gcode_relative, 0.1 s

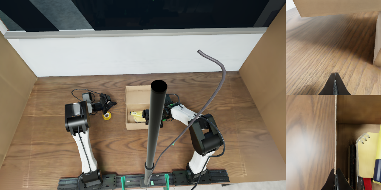R 296 -29 92, -2 70 -71, 100 2 0, 2. L 469 176 45, 35 -89 -29, -93 -36 0, 0. Camera -119 28 1008, 56 -4 -83, -5 -100 1

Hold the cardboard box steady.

T1 G91 G1 X2.6 Y-1.4 Z-0.8 A-0.1 B-0.2 C2.1 S0.0
T2 G91 G1 X0.0 Y0.0 Z0.0 A0.0 B0.0 C0.0 S0.2
